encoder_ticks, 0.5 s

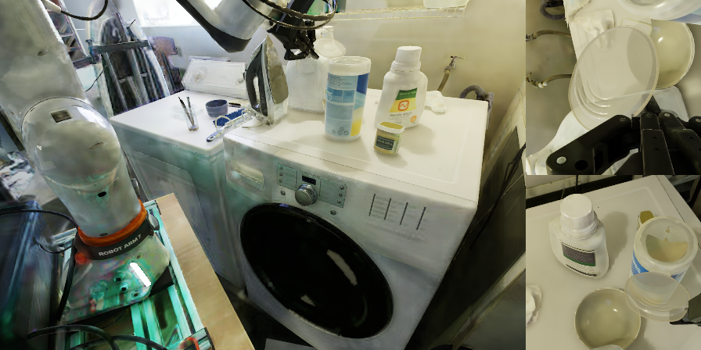R joints 11 -5 2 -129 -59 165 -24, 634 161 211, 73 -8 -68, -68 -2 -73, 0. Camera 90 -485 361, 38 73 -56, 86 -50 -8
2172,1989,2076,576,1375,3923,1775,0

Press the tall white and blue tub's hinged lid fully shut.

2234,1950,2004,677,1807,3717,1328,0
